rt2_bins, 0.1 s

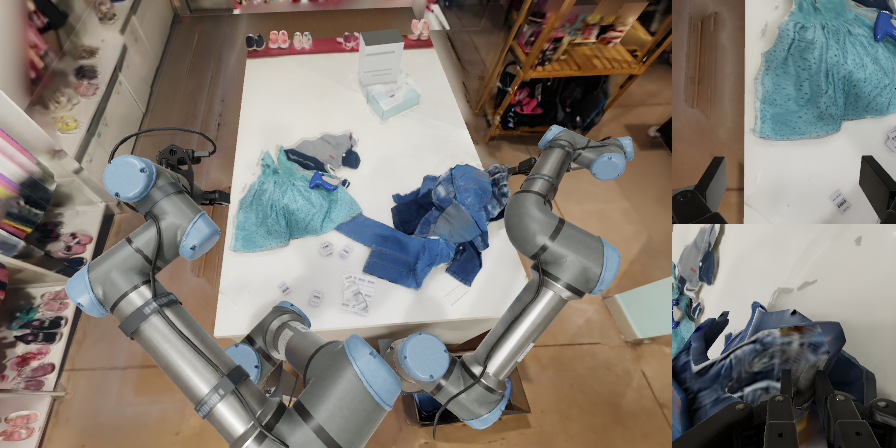R 601 -699 171, 31 70 -64, 14 -70 -70, 17. L 375 293 400, 45 -3 -89, -2 -100 2, 87. Camera -100 -7 1069, 50 -3 -86, -7 -100 0

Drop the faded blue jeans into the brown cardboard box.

0 128 128 128 128 128 128 254 128 128 128 128 128 128 1
